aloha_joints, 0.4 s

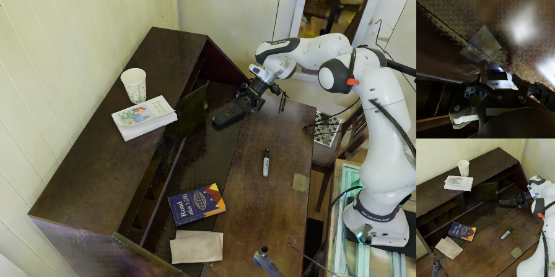R joints -51 49 2 -86 48 116 -130, 555 -401 9, 45 54 -71, -78 63 -2, 88. Camera 378 709 1137, 18 -61 -77, -96 -29 0
[-0.887, 0.850, 0.043, -1.498, 0.842, 2.033, -2.262, 1.00]

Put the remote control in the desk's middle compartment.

[-0.878, 0.859, 0.038, -1.479, 0.830, 2.011, -2.234, 0.51]
